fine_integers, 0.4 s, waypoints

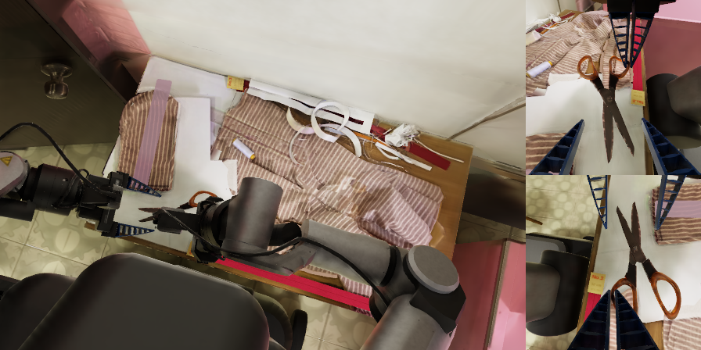R 175 55 102, -14 41 -90, 98 19 -6, 5. L 182 166 82, 9 -88 -47, -98 -16 11, 71. Camera 180 -80 1006, 16 5 -99, 29 -96 0
17488,5481,10222,-17610,-21048,-3215,521,18248,16634,8204,17297,-13686,9227,7074

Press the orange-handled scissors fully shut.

17495,5496,10246,-17603,-21057,-3220,0,18663,16592,7886,17112,-13510,8974,1473
